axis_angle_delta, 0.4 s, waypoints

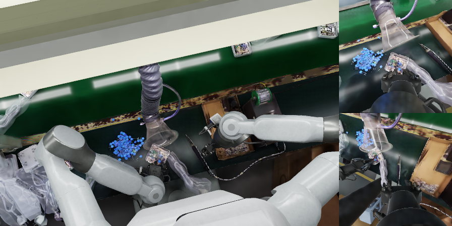R 216 -170 131, -17 21 -96, 37 -89 -26, 59. L 230 47 30, 39 -14 -91, -34 -94 0, 20. Camera 171 12 1235, 22 -5 -97, -24 -97 0

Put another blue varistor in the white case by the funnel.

right position: 0.0 0.0 0.0; rotation: -0.74 -0.44 -0.51 0.1; gripper: 6.0
left position: 0.2 0.0 0.0; rotation: 0.25 -0.79 -0.56 0.2; gripper: 2.0
